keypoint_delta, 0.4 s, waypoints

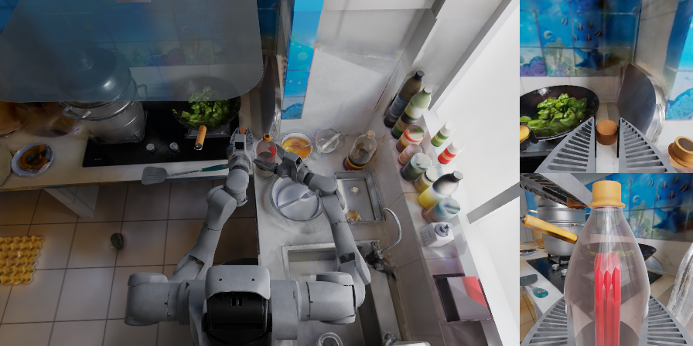R 33 1186 751, -75 20 63, 65 0 76, 105. L -50 1043 757, 3 33 94, 100 -1 -3, 31. Camera 1322, 2 88 48, 100 -2 0

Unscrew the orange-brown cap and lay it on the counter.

R500500500526500531474500469 L488654500468501501530500499
